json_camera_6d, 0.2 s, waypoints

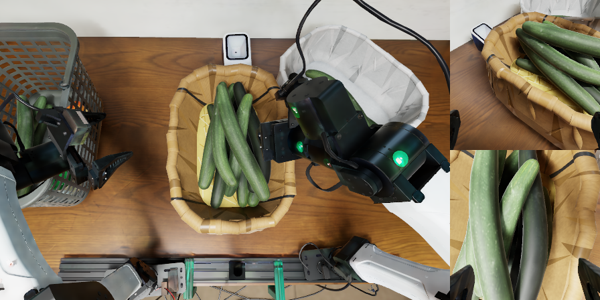R 101 -36 534, -31 -21 93, 94 -20 27, 71. L -217 -25 517, 71 -39 58, 61 75 -26, 96. Camera 789, 2 -33 -94
{"right": {"position": [0.101, -0.036, 0.534], "rotation": [-0.125, -0.957, -0.260, 0.942, -0.197, 0.272], "gripper": 0.071}, "left": {"position": [-0.217, -0.025, 0.517], "rotation": [0.336, -0.541, -0.771, 0.614, 0.747, -0.257], "gripper": 0.096}}

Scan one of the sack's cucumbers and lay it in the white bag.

{"right": {"position": [0.064, -0.015, 0.535], "rotation": [-0.216, -0.951, -0.219, 0.918, -0.274, 0.285], "gripper": 0.062}, "left": {"position": [-0.217, -0.025, 0.517], "rotation": [0.337, -0.542, -0.769, 0.614, 0.746, -0.257], "gripper": 0.096}}
